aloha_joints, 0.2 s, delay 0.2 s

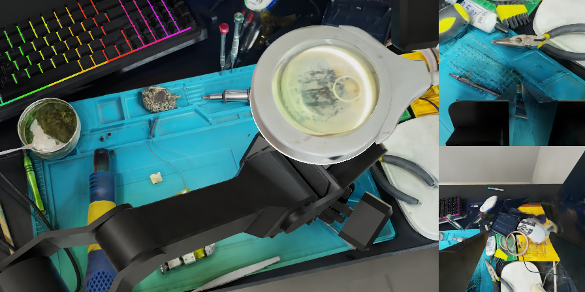R joints -1 68 65 -37 1 1, 351 -318 247, 75 -3 -66, -4 -100 0, 86. L joints -66 131 95 -23 -10 -16, 253 -178 18, 37 -40 -84, -73 -68 0, 6. Camera -50 25 792, 44 -9 -89, -20 -98 1
[-1.145, 2.281, 1.661, -0.401, -0.178, -0.275, 0.06, -0.013, 1.186, 1.126, -0.653, 0.015, 0.013, 1.00]

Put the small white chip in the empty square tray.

[-1.120, 2.242, 1.608, -0.331, -0.112, -0.321, 0.03, -0.013, 1.186, 1.126, -0.653, 0.015, 0.013, 1.00]
